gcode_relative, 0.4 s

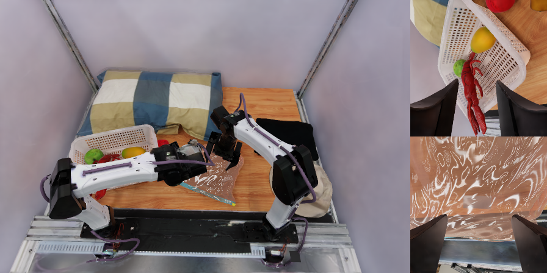R 240 -99 124, 2 15 -99, -29 -95 -15, 80. L 208 118 215, 73 25 -63, -46 -50 -73, 45. Camera -149 -38 919, 54 -1 -84, 2 -100 2

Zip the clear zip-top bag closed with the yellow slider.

T1 G91 G1 X0.4 Y-0.2 Z-0.5 A0.0 B0.0 C0.0 S79.2
T2 G91 G1 X-39.7 Y-38.2 Z-0.1 A1.3 B4.5 C-15.4 S34.4
